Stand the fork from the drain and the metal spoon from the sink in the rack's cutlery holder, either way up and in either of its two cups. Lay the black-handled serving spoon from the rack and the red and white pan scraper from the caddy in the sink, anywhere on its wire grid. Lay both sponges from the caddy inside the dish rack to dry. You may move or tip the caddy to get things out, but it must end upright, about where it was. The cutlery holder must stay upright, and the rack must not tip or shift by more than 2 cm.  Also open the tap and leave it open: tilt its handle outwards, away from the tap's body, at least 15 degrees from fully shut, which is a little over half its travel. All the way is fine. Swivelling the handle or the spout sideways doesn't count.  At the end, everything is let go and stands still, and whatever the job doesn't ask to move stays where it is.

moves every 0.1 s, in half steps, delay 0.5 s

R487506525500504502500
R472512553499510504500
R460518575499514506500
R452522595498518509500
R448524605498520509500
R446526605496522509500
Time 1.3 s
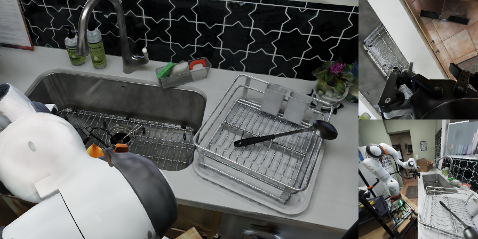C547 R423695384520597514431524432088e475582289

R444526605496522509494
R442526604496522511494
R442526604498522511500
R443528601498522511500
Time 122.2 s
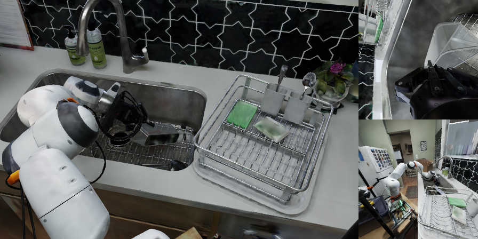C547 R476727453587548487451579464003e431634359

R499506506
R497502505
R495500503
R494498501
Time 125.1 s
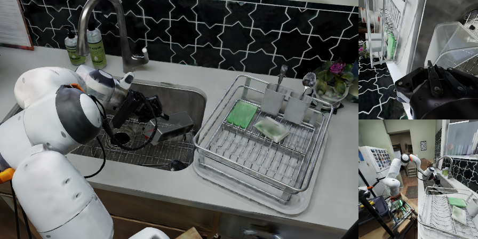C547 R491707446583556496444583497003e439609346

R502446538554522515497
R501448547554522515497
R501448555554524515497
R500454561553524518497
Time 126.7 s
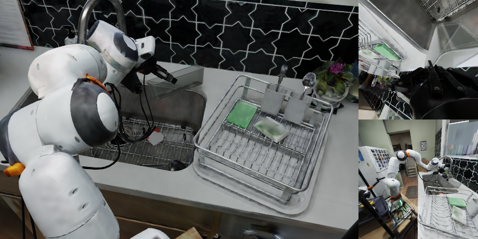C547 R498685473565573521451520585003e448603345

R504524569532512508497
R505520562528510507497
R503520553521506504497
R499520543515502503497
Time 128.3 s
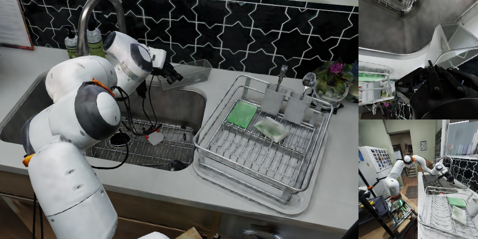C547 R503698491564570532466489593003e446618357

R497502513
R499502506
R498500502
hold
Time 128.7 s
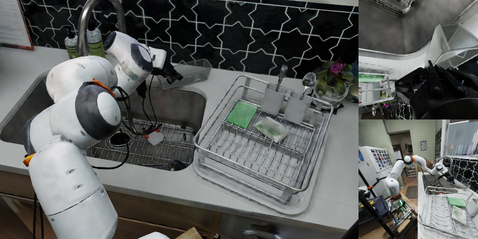C547 R502698492563570533466487593003e447618358

hold
hold
hold
hold
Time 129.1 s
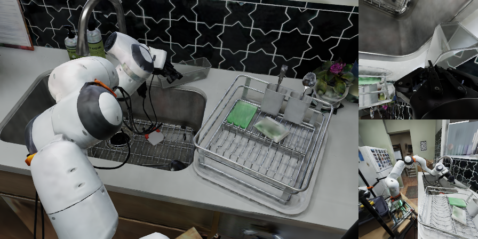C547 R502699494562570535466484593003e447619359

R500500498500500500527
R500500498500500500527
R500500498500500500524
R501500496500500500515
R501502496500500500507
R501502496
R501502496
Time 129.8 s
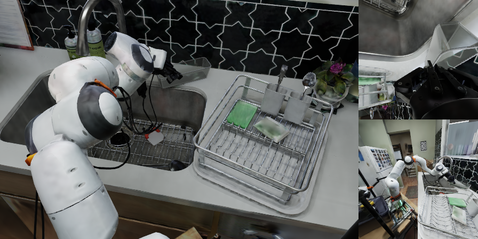C547 R502698494562570535465484592015e447619359

R501502496
R501502496
R501502496
R501502496
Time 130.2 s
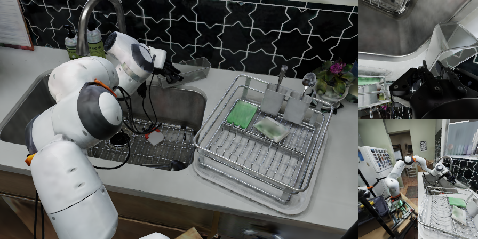C547 R502698495562570535465484592030e447619359

hold
hold
hold
hold
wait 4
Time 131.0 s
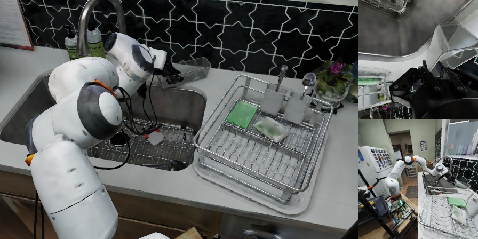C547 R502699494562570535465484592030e447619359

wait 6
R503468495
R504440491
R494422489496488501500
R485416485493476504500
R472428483489462504500
R464440485487452507500
R456454486487446509508
R453460489487444509508
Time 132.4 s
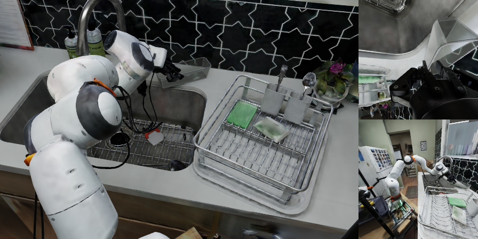C547 R502693495562569537465482592030e448616357

R452460494488442511505
R454458495490442510500
R454456497490442510500
R454456497492444510500
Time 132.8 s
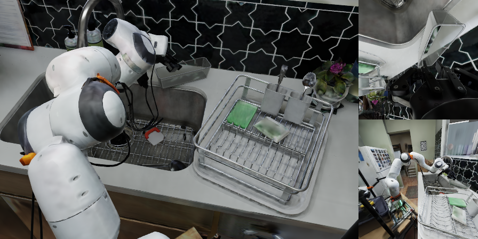C547 R498682494552572545449484585033e452608351

R453458499492444510500
R453460501492444510500
R454464503493444507500
R456466503493444507500
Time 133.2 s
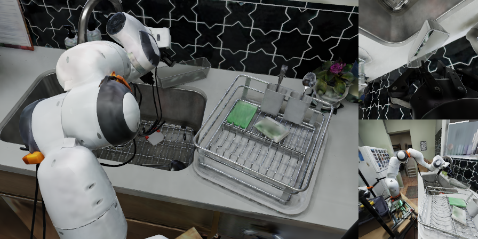C547 R491676493535577554429484569038e459600345

R454472505493444507500
R455476507493444507500
R469484508495460505500
R473486516495462505500
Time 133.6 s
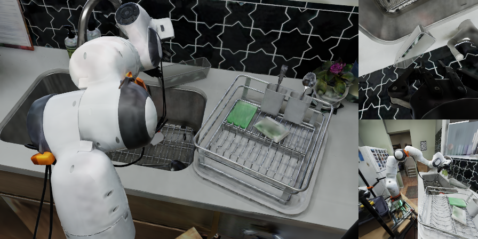C547 R483670493516580558414482548038e466596341

R473490518495464505500
R471492520495462505500
R482494522497472505500
R489498527497476505500
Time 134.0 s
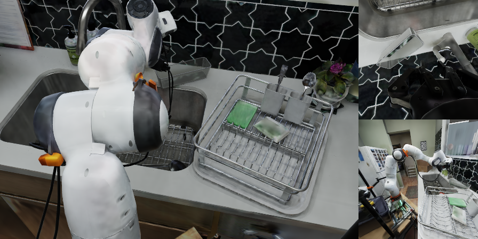C547 R476667492498581558406479526038e470595340

R490504531497478505500
R489506535497476505500
R489508537499476504500
R490506539499476506500
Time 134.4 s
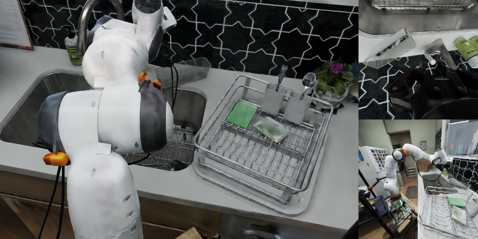C547 R471666492488582556403478512038e472595340

R493504536499478506500
R498502531499484504500
R504500528499488504500
R503500526499492504500
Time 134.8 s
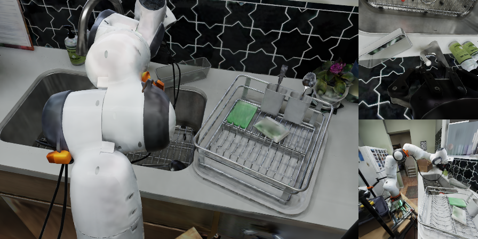C547 R469666492483583553403477504038e473596341

R505498524501492504500
R505498524501494504500
R506496521
R506494519
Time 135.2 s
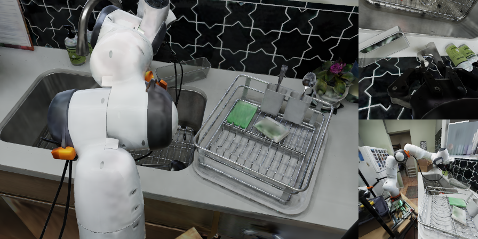C547 R468667494479583552403476498038e474598344

R500490512
R497490507
R496492501
R498496498
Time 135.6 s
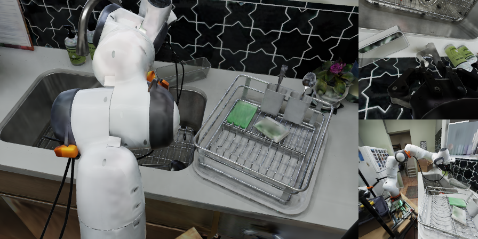C547 R468668495477583550403475496038e475599345

R499500496
R501502496
R501502496
R501502496
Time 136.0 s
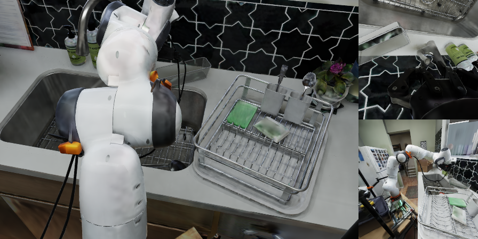C547 R468667497476582551403475495038e475600347

R501502496
R501502496
R501502496
R501502496
R501502496
R498522509498502500500
R495540524496502501500
R491556537494502501500
R488562549494504501500
R488544549
R504526542499502504500
R521510534499500506500
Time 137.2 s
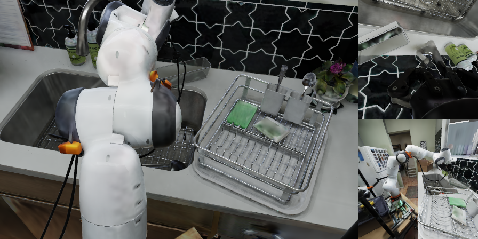C547 R468668497476583550403474495038e475601348

R522498526501500506500
R527496523502496510500
R523498522502492512500
R523500522502492512500
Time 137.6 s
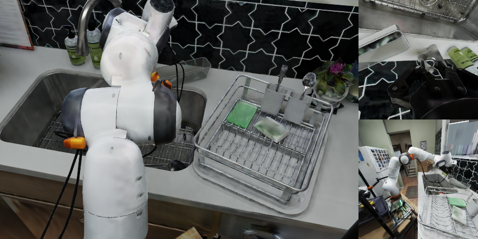C547 R467677501475584548404474496038e476605352

R519500521502494510500
R515500522502494510500
R510500520502492510500
R513502522502490512500
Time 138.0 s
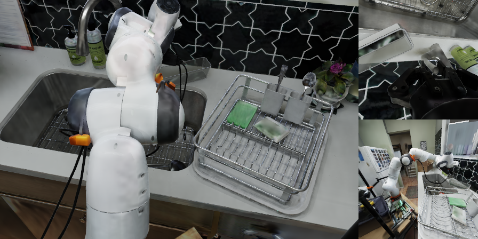C547 R470678502472583547405470496038e477607355

R515502522502490512500
R515502522502492512500
R510500520504494507500
R506498519503496505500
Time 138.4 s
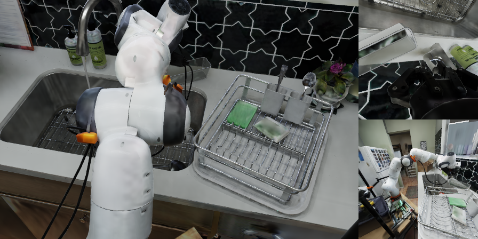C547 R473679503467582546406465494038e480609356

R500496518
R497496517
R499496515
R499496515
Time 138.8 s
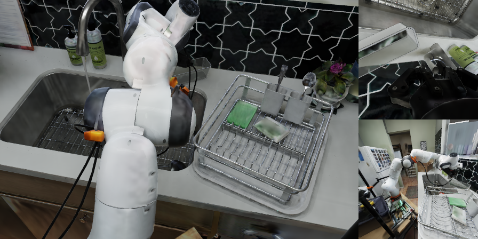C547 R475680503461581545408461491038e483611357

R500498512
R502498508
R501500506
hold
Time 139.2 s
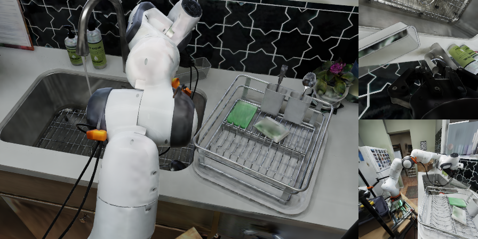C547 R475679504461580545409460491038e483612358

hold
hold
hold
hold
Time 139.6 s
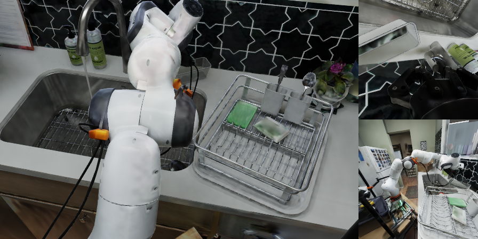C547 R476679506460579545409460490038e484613359

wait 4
R517468472496498499510
R534436448491496498510
R543420430483494495527
R547414419476490495520
R544424417472490491538
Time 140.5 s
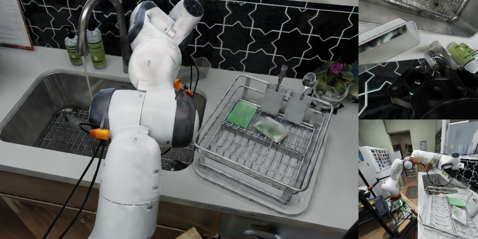C547 R475679506459579545409459490038e484613359

R539436421469492490529
R530464447476498491520
R521484471484504493511
R514500489491506494500
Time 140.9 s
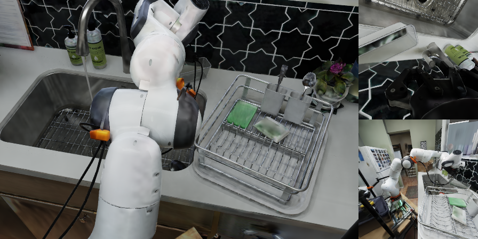C547 R479670499456581539410458487060e486611356

R511508496493508493500
R512508498493508493500
R512506498494508493500
R510504500495506495500
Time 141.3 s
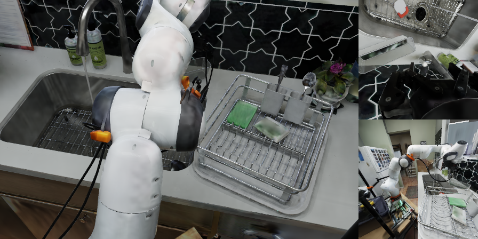C547 R482661490455585528410458485088e487608354

R504502501497504496500
hold
hold
hold
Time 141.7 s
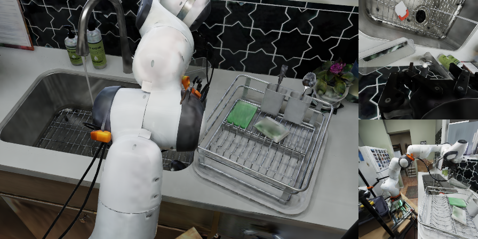C547 R483662489457586526410459487088e487608354

hold
hold
hold
hold
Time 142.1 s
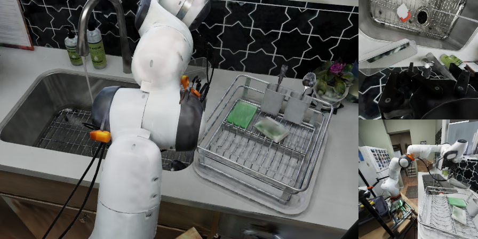C547 R484662489459587526409460490088e487608354

hold
hold
hold
hold
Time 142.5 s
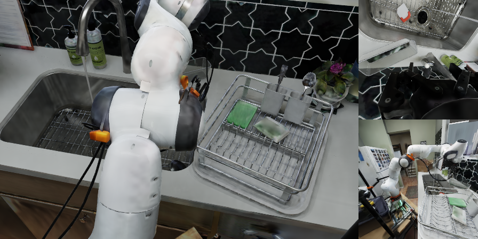C547 R484662489459587526409460490088e487609354

hold
hold
hold
hold
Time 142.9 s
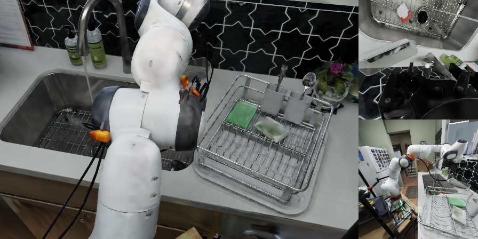C547 R484662489459587526409460490088e487609354

hold
hold
hold
hold
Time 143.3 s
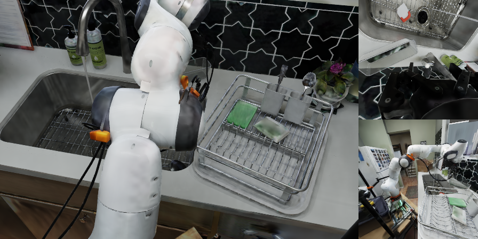C547 R484662489459587526409460490088e487609354

done
